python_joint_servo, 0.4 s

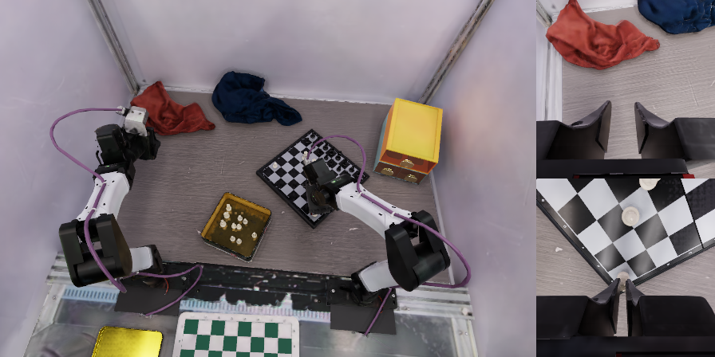R joints 33 82 48 -35 7 18, 237 -162 49, 36 9 -93, 25 -97 0, 10. L joints 18 71 42 3 24 12, 372 362 166, 90 -13 -41, -15 -99 -1, 32. Camera -195 -34 991, 49 3 -87, 8 -100 1
right.servo_j([0.570, 1.438, 0.833, -0.607, 0.125, 0.309])
right.gripper.move(0.010)
left.servo_j([0.314, 1.245, 0.733, 0.050, 0.418, 0.212])
left.gripper.move(0.032)

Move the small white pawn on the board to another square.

right.servo_j([0.570, 1.438, 0.832, -0.607, 0.125, 0.309])
right.gripper.move(0.028)
